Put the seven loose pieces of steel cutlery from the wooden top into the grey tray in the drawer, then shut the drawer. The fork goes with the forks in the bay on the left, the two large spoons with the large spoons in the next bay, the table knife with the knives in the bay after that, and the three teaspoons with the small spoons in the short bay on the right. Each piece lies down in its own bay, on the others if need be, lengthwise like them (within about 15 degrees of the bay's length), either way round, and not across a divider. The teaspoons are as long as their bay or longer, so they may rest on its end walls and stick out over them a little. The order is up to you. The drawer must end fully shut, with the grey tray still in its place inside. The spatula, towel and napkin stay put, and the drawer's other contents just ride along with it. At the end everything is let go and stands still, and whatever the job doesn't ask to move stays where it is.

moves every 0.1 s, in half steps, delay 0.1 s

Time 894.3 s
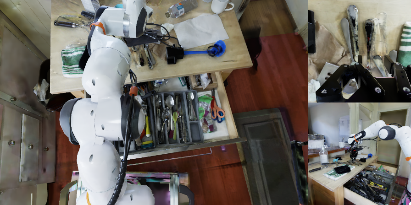C572 R484718393500600499401500483050e470624277

hold
hold
hold
hold
R500518503500500500470
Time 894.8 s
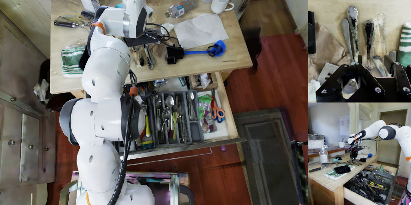C572 R484718392500600499401500483050e470624277

R503532503500500500470
R503542503501500499472
R505546509503500500483
R505544512504500499493
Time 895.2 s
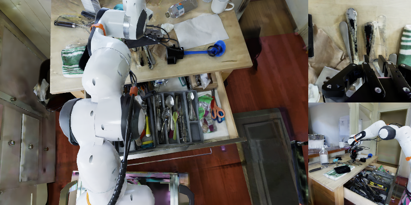C572 R484721391500600498401500483023e470624277

R505540514
R506534516
R505530517
R505530517
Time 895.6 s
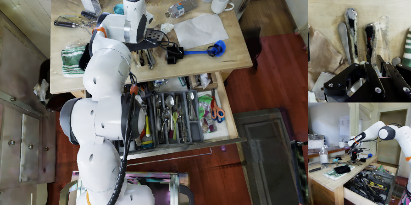C572 R485725390500600498401500484020e470624277

R505530517
R505526517
R505520517
R505514517
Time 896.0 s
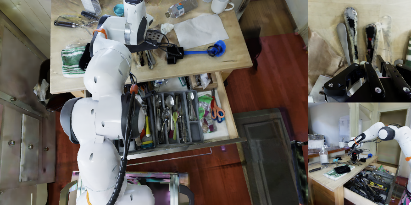C572 R485728390500600498401500484020e470625278

R503510519
R503510516
R504508513
R504504510
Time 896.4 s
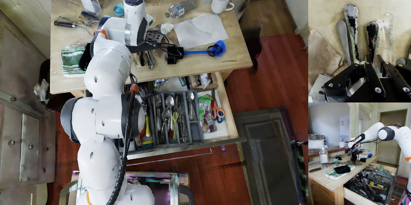C572 R485729391501600500401500483020e470626278

R504500507
R503496506
R501496504
hold
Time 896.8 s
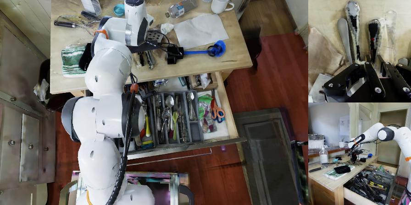C572 R485730392501600500401501483020e470626279

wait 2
R499500496
R499500496
R499500496
R499498496
R499498496
R499498496
R499498496
hold
R500498497499500501481
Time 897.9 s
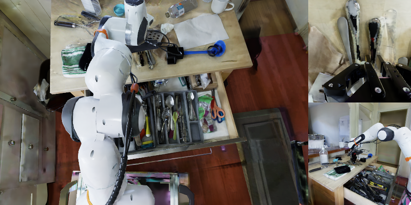C572 R485730393501600500401501483020e470627279

R500498497499500501481
R500498500500500500483
R500498500500500500487
R500498500500500500487
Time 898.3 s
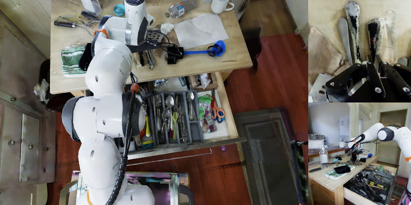C572 R485730392500600500401500483013e470626279

R500500500500500500487
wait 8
R500454497
R502408493
R513380464
R523368433501502499490
R533402405500504497490
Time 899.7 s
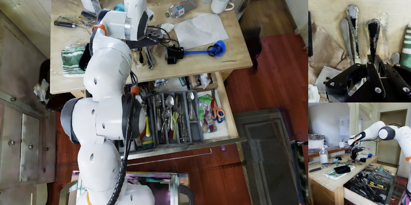C572 R485719392499600500401499483013e471623276

R537442386
R536478376497504497490
R526498398
R526504404
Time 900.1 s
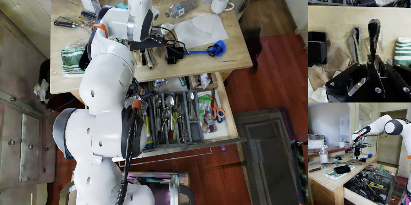C572 R490709378498600498401498486013e472613264

R527504405503502494490
R532504398505502493490
R527502416506502495490
R527500414506502495490
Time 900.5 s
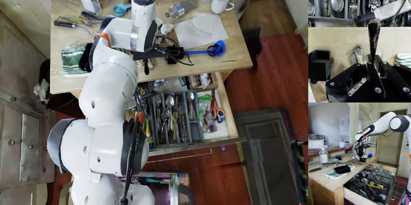C572 R493709368498600496401498488013e473609257

R528500409506502495490
R532500401506502495490
R527500419506502495490
R527500416507502496490
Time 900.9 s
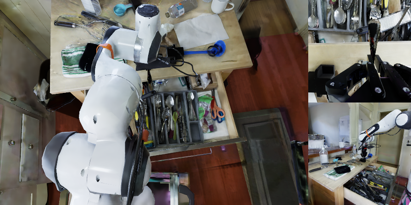C572 R497709356498600495401498489013e474604248

R525502412509502495490
R530504402509504495490
R525502421507502496490
R524508419507504496490
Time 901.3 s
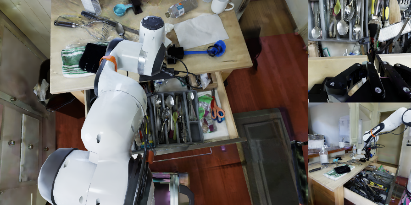C572 R500709345498600495400498491013e476601238

R524516416507504496490
R530524408507504493490
R522520426507502493490
R522530429509502495490
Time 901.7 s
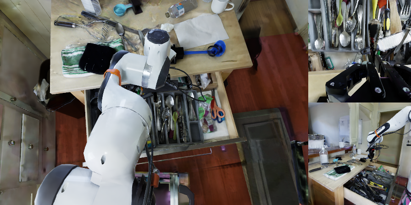C572 R505712332498600495400498493013e477600229

R519542432507504496490
R522554426507504496490
R517546441506504495490
R515556451507502496490
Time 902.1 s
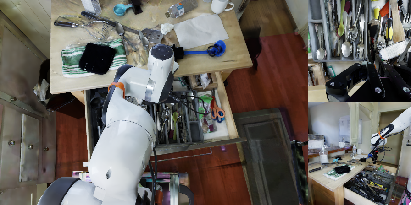C572 R507717324498600495400498495013e478599224

R512564460507500496490
R515580460507500496490
R511564468506498495490
R512574478506498495490
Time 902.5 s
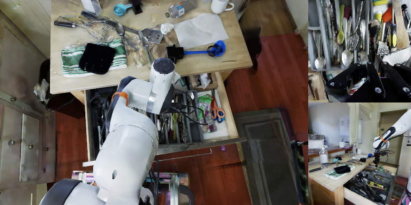C572 R508726318498600496400498496013e478599223

R510582488506498495490
R510596491506498495490
R510578493504498496490
R506582497
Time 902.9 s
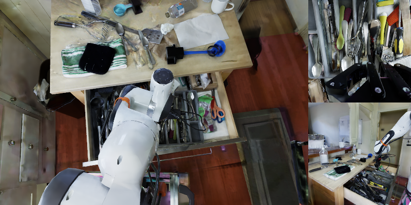C572 R509737315499600496400499496013e479600228

R506586503
R503596506
R503578503
R501580504
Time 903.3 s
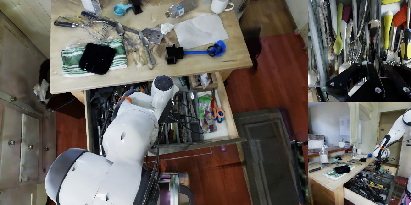C572 R510748314499600496400499496013e479602238

R501574507
R500570508506498497490
R502564509504498496490
R505554509504498496490
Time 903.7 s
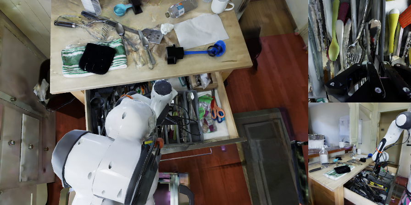C572 R509759314498600496400498496013e478605248

R508540509504498496490
R509532510504500496490
R511526512504500496490
R511522512504500496490
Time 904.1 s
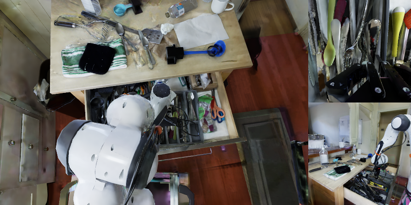C572 R508765314499600496400499496013e478608255

R509522513504500496490
R508522512506498497490
R508522512506498497490
R509516510504498496490
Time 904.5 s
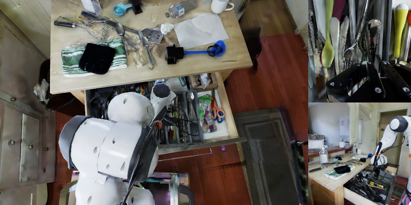C572 R508768314499600496400498496013e478609257

R511510509504500496490
R510506508504500496490
R508504506504500496490
R505502506504500496490
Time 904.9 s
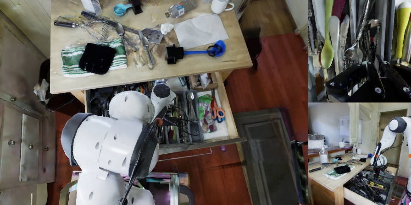C572 R509769315499600496400498496013e479610259

R505502506504500496490
R504502504
hold
hold
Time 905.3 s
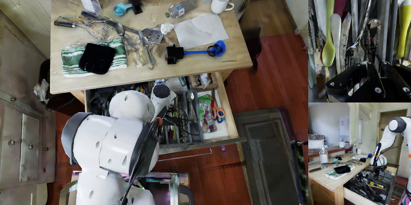C572 R510769316500600497400500496013e479611260

hold
R497500497
R497498497
R497498497
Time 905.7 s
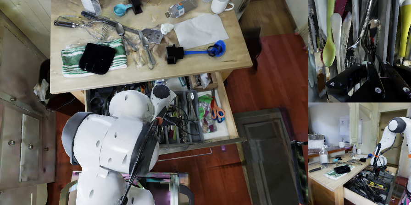C572 R510770316500600498400500496013e479611260

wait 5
R500498500501500501514
R500498500501500501507
R500498500501500501507
R497498497
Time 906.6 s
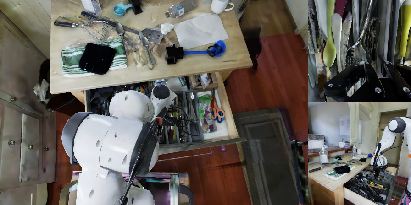C572 R510770316501600498400501496020e479611260

R494498497
R497498497
hold
hold
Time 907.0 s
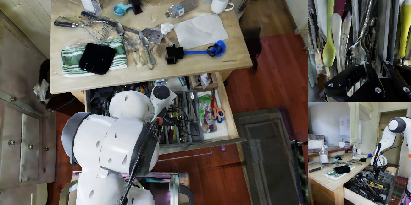C572 R510769316500600498400500496019e479611260

hold
hold
hold
R500454497
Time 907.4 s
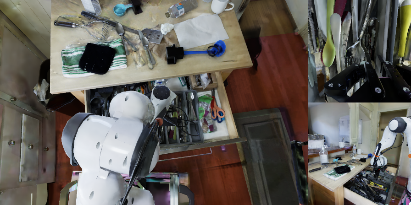C572 R510769316500600499400500496019e479610258

R500404497
R501360499
R499330499
R496318496501502499500
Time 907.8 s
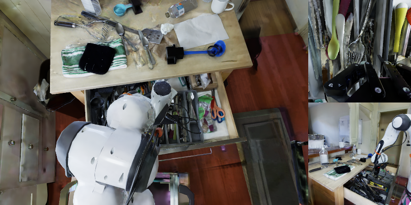C572 R510756317500600498400499494019e478605247

R495320494501500499500
R490328507503498497500
R486336521503494497500
R478354553502492496500
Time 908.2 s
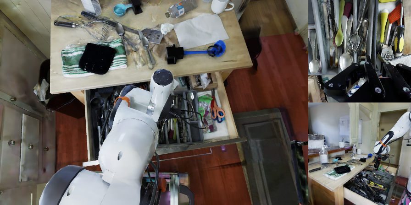C572 R508733317498600500400498492019e478599227

R471370581500492494500
R468408596499494493500
R468444602496496493500
R471470602495496494500
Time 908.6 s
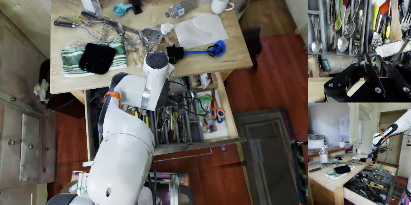C572 R501712328498600503401499484019e478599219

R482490584493500495500
R482502587493500495500
R481508593494500497500
R474510602496498496500
